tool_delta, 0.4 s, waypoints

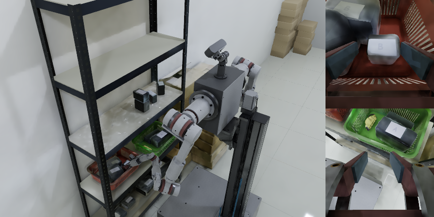R 137 1356 1702, -53 84 10, 18 0 98, 42. L -259 1503 1486, -59 68 44, 60 0 80, 72. Camera 1145, 0 56 83, 100 0 0

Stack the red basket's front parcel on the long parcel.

R501497501500500500501 L501500506500500500459
